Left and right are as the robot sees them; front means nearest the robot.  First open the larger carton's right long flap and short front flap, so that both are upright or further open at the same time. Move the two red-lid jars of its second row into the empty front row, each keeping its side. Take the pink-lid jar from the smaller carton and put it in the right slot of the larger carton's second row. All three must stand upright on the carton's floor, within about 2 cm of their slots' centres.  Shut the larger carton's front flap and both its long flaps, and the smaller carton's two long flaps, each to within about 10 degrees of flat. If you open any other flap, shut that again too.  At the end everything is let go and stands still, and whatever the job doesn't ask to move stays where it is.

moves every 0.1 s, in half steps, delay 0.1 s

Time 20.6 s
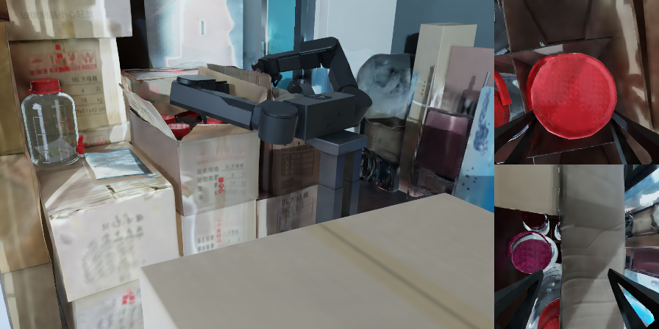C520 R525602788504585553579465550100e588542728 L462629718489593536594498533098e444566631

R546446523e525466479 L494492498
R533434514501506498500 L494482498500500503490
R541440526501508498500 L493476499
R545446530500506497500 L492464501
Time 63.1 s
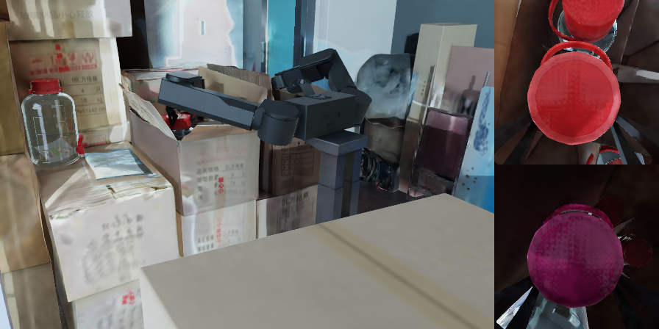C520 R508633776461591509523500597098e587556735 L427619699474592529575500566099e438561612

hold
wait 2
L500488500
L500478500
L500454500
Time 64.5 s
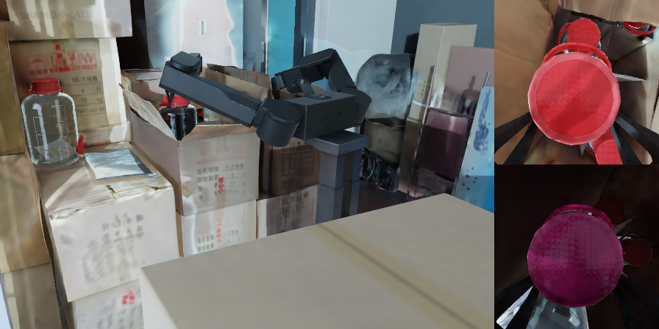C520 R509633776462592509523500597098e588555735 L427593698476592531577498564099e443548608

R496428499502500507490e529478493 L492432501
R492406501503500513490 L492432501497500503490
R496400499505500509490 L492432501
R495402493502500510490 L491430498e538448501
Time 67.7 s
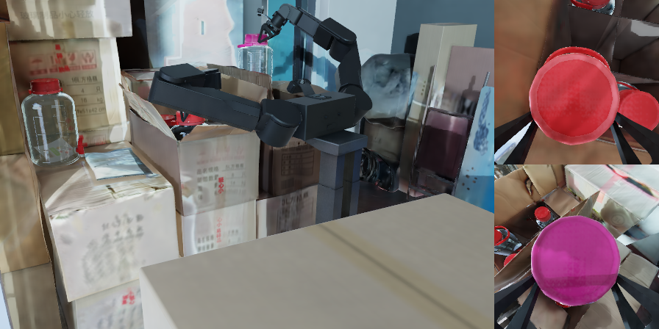C520 R516539772437576518528500596098e605534722 L444610661472589535577499564099e438555576

R515428445505496509490 L515580491497504497490
R521430447504498508490 L512576495
R523438454504498508490 L511566493500502500490
R523436454504498511490 L512560492
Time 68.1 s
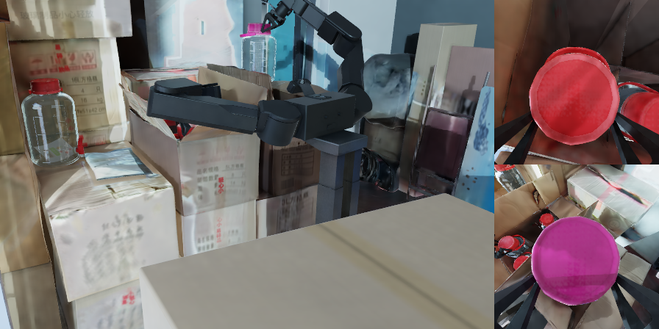C520 R519527765434572520529499596098e609530718 L445624661471589535577499564099e434564579

R524436452502498510490 L514554493
R521440453504498508490 L512546492
R521436453504498508490 L521544481495504496490
R524436449504498508490 L531544469492504494490
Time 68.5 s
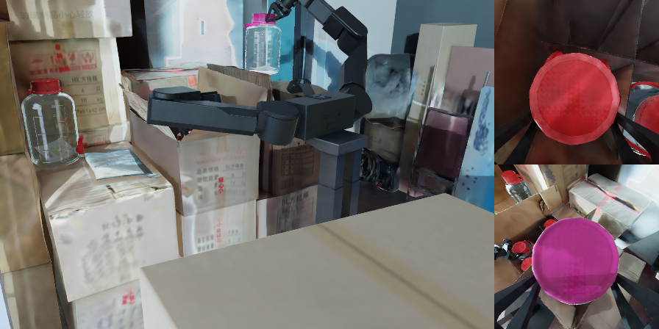C520 R524516759431569522530500595098e614527715 L445630661471589536577499564099e433569580

R519440456504500508490 L536550462488504490490
R511440446504498508490 L532548467486504491514
R501442439504498508490 L527546470486504491500
R496454445505498507490 L527544473486506491500
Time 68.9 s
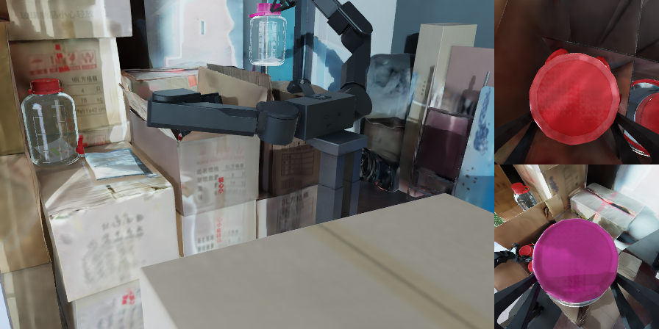C520 R529506752428565524533502594098e617524710 L446630660470588537577499564099e433569579

R471470435506496502490 L526514472486504491500
R449486427e479484488 L530486467486504491500
R443494427503494497490e474486491 L524470474491504495500
R438498428505492497490 L524478474489510494500
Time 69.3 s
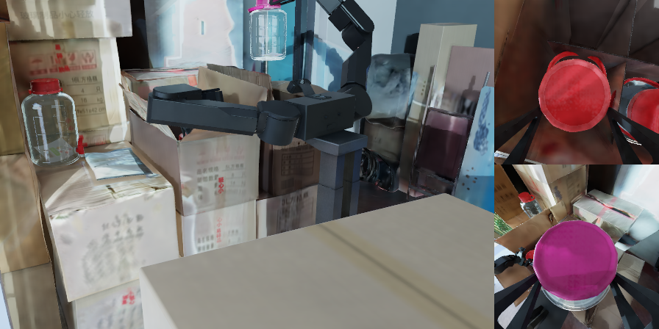C520 R524500741426563524532502595098e616522707 L447621659470588538576499564100e435565577

R438506441505496497490 L523486469488512493500
R442508444 L514486465487508494500
R444504438 L510494466487514494500
R444500433 L505494473490520497500e510504454
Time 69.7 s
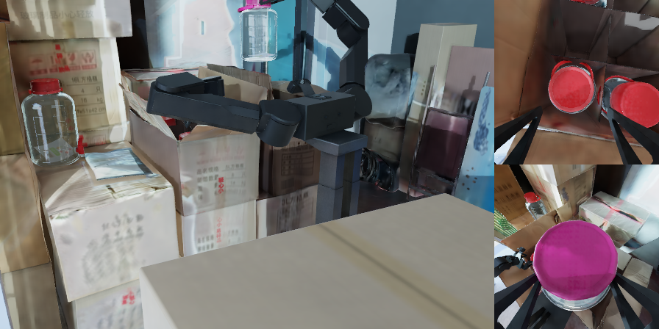C520 R513501732427563525533501594098e610518705 L450608658474587542584499555100e438559569

R445496431 L496498468489518494500e507514451
R446494430 L496498473491518492500
R447496435e459488487 L494486479494516495500
R449498439e456492490 L495488481492518494500
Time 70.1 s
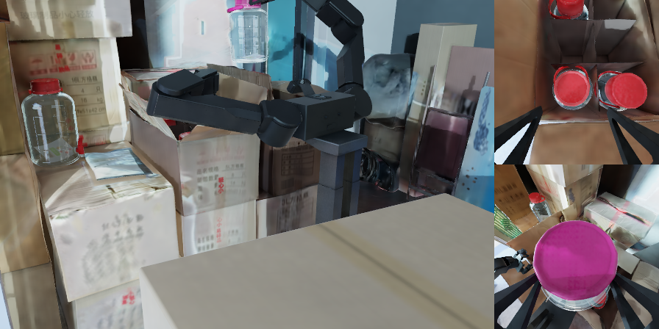C520 R503500719427564524532500595098e602515700 L449598656479585548591500541100e441559560

R445502444 L493488484494518495500
R442512454 L490488484495516493500
R442510460 L491488485495518493500
R445506457 L491488485494518492500
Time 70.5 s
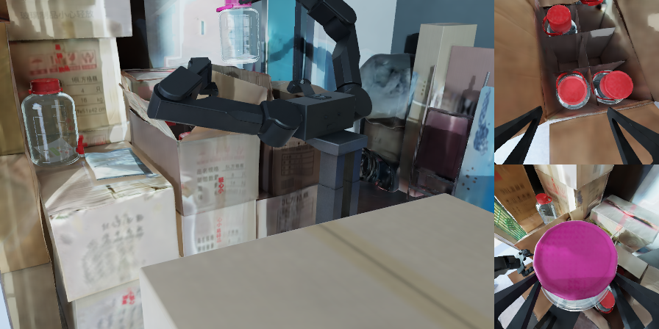C520 R491501706427564524530498595098e594512696 L448586655484582555597501525100e443560554

R449498461 L491488485494518492500
R453496463e449498484 L489486488494518495500
R455502460e455500489 L489484488495520493500e506496489
R456514459 L488480490494522492500e508492494
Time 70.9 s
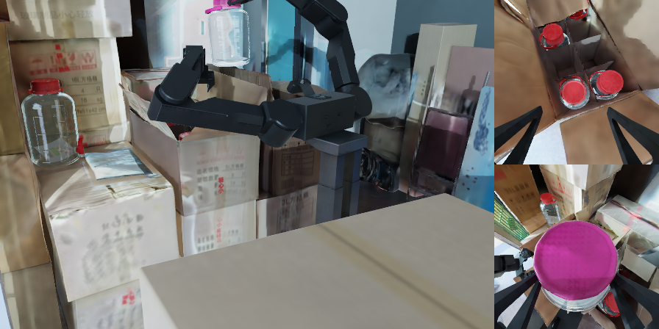C520 R482501694426563524529499596098e585510691 L448574654493580560600503508100e444561550

R466522475 L481494489491514492500
R485542480 L484526497488504490500
R501560480 L494546501486500491500
R508566481 L502550501485502493500
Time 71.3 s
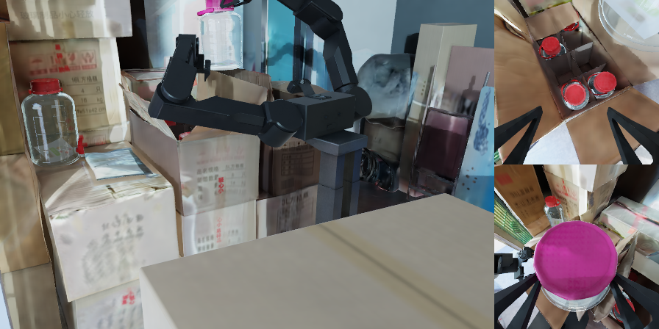C520 R477506686426562525531499595098e581511690 L445567652496578562600503503100e445559549

R516570490e507522548 L503552500484502492500
R518570500e507528558 L503550500485502493500e502490504
R520572504 L503550500485502493500e503488503
R519576505 L503538497488500495500
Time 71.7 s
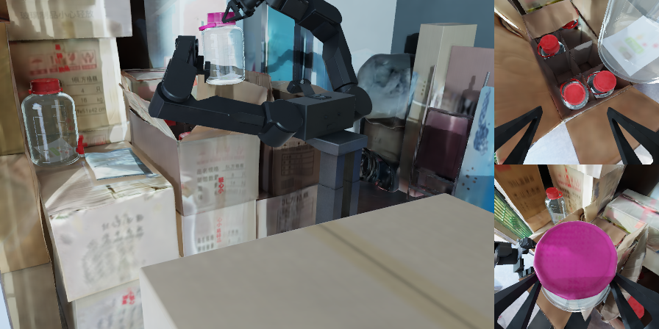C520 R480520681426563524531500595098e581514696 L445570652497580560600501503100e446559549

R515578504 L503524500493502496500
R513580506e488540558 L504518501494502498500
R512580510e482546560 L503516500
R508578512 L503510500
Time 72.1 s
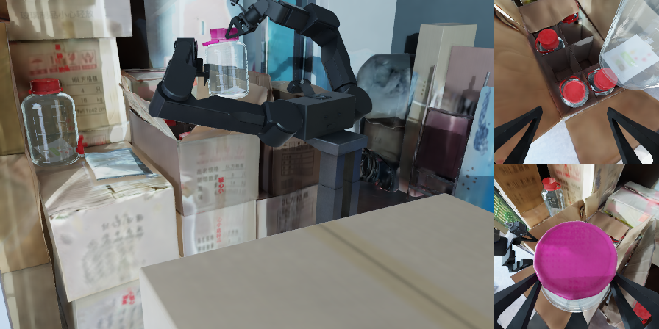C520 R482534679427564524531500595098e580519703 L445572652498581558600500503100e446558549

R510568510 L503504500
R508538512 Le508486496
R507530514 Le509484495
R506528515 L500494500
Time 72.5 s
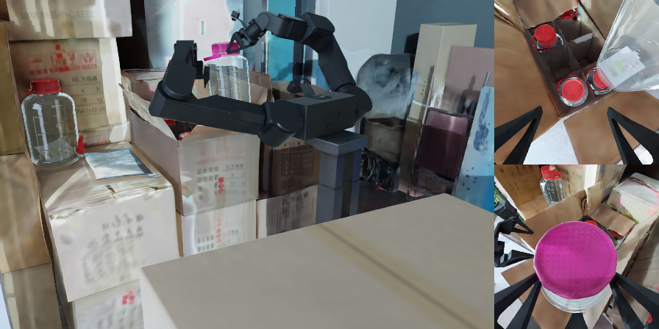C520 R483544679427564524530499595098e577524709 L445573652499582557600499503100e446557549

R506536515e489532532 L503496503
R505536512e489530529
R502524510
R504516508
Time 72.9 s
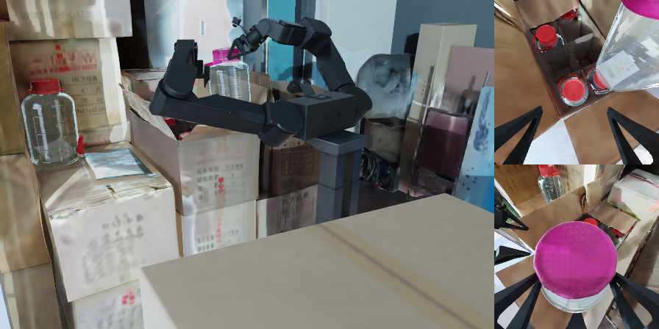C520 R484551679428565523530499595097e575527712 L445573652499582557600500502100e447557549

R502512510
R502516510
R502518510
R502518510 Le508488496
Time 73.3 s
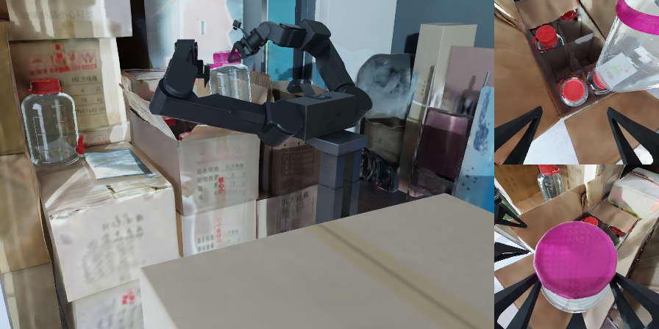C520 R484553679427564524530499595097e575528713 L445573652499582557600500502100e447556548

R502514510 Le508486496
R501508508 L496500499
R500502510 L497502500
R500500510
